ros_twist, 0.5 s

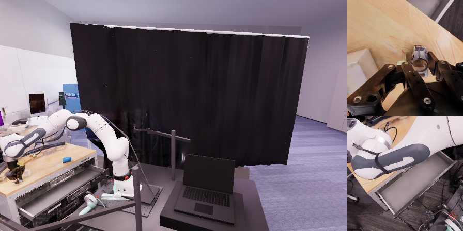R 630 309 25, 0 1 -100, -45 89 0, 28. Camera -738 932 755, 31 -92 -24, -95 -32 0

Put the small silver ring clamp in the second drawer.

twist: {linear: {x: -0.145, y: -0.037, z: -0.006}, angular: {x: 0.00, y: 0.01, z: -0.14}}
gripper: {position: 0.000}
